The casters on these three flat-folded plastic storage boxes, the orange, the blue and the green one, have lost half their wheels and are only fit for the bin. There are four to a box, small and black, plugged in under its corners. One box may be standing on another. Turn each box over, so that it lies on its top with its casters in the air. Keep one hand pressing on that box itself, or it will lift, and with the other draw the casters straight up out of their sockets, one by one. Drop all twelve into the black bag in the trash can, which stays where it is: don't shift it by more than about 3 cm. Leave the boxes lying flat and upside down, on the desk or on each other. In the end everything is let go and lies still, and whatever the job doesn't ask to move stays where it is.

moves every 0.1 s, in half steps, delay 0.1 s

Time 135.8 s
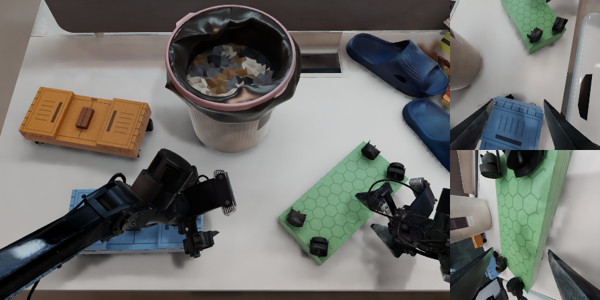C563 R571695311455573551550568446078 L494681306548586518522508403075

R455448515485446488460 L603506489486544536500
R438504519473426484467 L598504492488542532500
R440528514475432488460 L593506491493538526500
R450516512485446496464 L588506492496534522500
R466504499491468504476 L571504491500526514500
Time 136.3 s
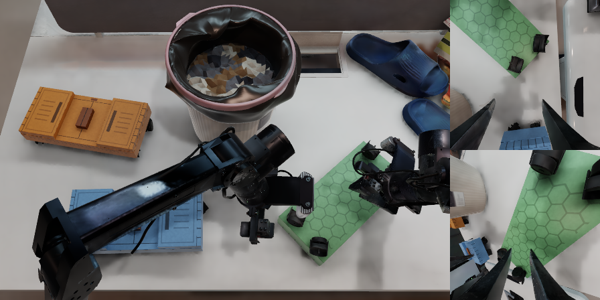C563 R564688320455586524579551466014 L522682307530595497488501401070

R476502485492484510500 L558502493503520508500
R482500476493492512500 L526498495502512503500
R481498479493494512500 L504496495501506502500
R481498479492496513500 L492496496
R481498479492496513500 L493494497
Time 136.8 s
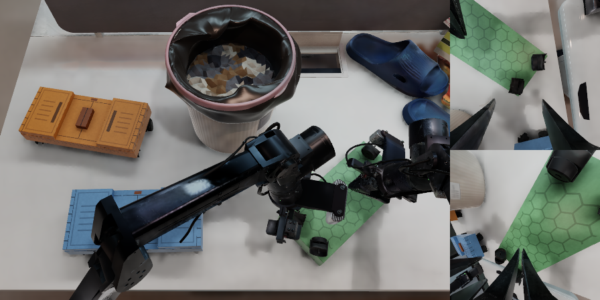C563 R563689321455587520583549472000 L532683306526597495476501403070

R483498485495496511500 L495494496
R489500491497498507500 L496494498
R494500494 L496494498
R495500496 L499494498
L500496500
